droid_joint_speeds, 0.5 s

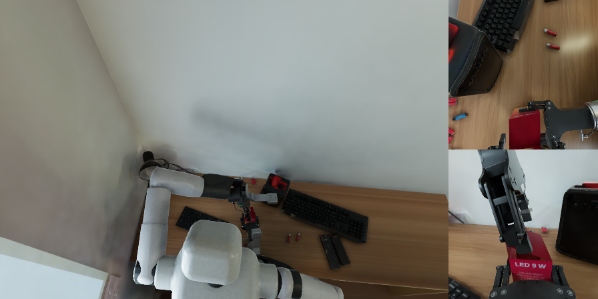R joints -6 50 -67 -106 19 -31 -55, 339 -137 74, 98 19 -10, 19 -98 -4, 53. L joints -102 3 114 -93 -99 50 -1, 342 -131 143, 5 -27 -96, -100 -7 -3, 70. Camera -89 -8 1362, 54 2 -84, 9 -100 3

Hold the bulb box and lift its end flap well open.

[0.00, 0.00, 0.00, 0.00, 0.00, 0.00, 0.00, 0.30, 0.03, -0.01, 0.02, 0.02, 0.03, -0.02, 0.00, 0.00]
